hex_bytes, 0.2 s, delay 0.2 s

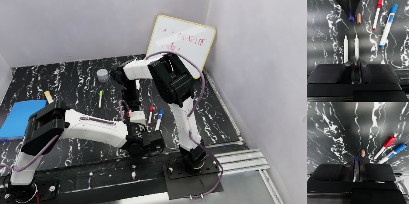R -94 727 575, 1 100 7, 100 -2 8, 11. L -66 744 437, -9 65 76, 99 2 10, 11. Camera 765, 0 75 67, 100 0 0

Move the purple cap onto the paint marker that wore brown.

8038027FB800800800FFF8167C58118077FA812FFF
